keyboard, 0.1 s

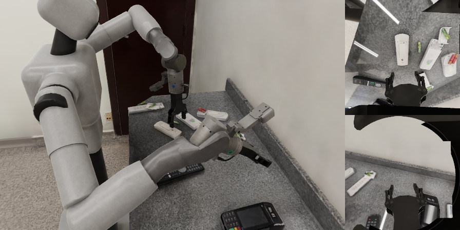R 272 520 547, 72 60 35, 45 -1 -90, 72. L 27 585 813, 7 100 -5, 63 -1 78, 72. Camera 666, 0 56 83, 100 -1 0

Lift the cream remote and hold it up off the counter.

L> a1 s1
